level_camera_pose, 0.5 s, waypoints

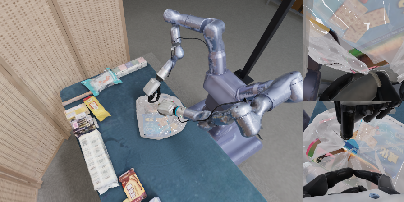R 24 903 629, 39 79 -47, -77 1 -64, 0, tips -9 103 102, -32 113 133, -36 84 91, -54 79 83, -68 78 71. L 102 905 573, 33 79 52, -84 0 54, 0, tips 11 101 105, 33 111 137, 30 73 86, 44 80 72, 60 82 59. Camera 1007, 0 82 58, 100 0 0
R506726407539579453423501436000t500500500i500500500m500500500r500500500l500500500 L526726393533579552416500554000t500500500i500500500m500500500r500500500l500500500

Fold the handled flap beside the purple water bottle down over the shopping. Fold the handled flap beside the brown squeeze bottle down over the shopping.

R506727407539579453423501437000 L526727393533579552416500554000
